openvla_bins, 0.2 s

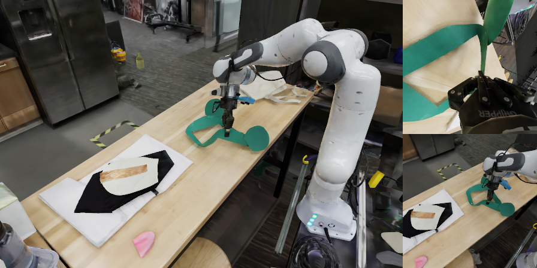R 114 1 1190, -5 99 13, 14 14 -98, 1. Camera 838, 1 -78 -63

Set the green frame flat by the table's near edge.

128 132 131 128 127 129 1
